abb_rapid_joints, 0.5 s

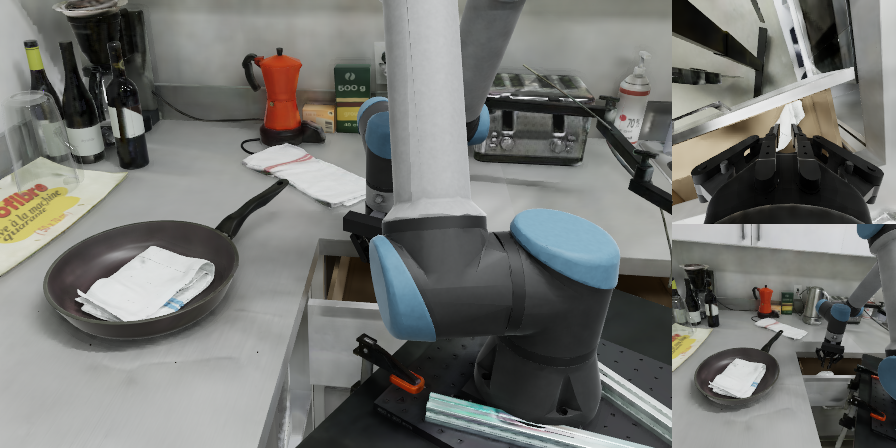R joints -227 -57 114 29 -269 32, 339 -178 -3, 3 -6 -100, 98 18 2, 19. Camera -146 604 613, 53 -69 -49, -79 -61 0
MoveAbsJ [-227.5,-56.5,114.2,28.7,-269.1,32.4], vmax, fine, tool0;
g_MoveTo 19.1;

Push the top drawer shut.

MoveAbsJ [-221.9,-61.3,121.1,21.7,-266.7,33.2], vmax, fine, tool0;
g_MoveTo 0.0;
